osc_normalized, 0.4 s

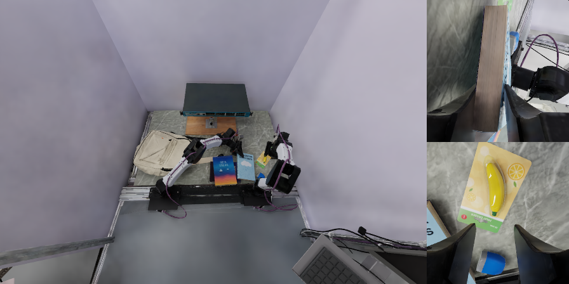R 231 -419 86, 33 -11 -94, -35 -94 -1, 44. L 253 -232 45, -42 -82 -38, -15 -36 92, 27. Camera -180 12 975, 51 -3 -86, -2 -100 3

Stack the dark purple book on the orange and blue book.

[0.000, 0.000, 0.000, 0.000, 0.000, 0.000, -0.03, -0.013, 0.003, 0.006, -0.052, 0.033, -0.002, 1.00]
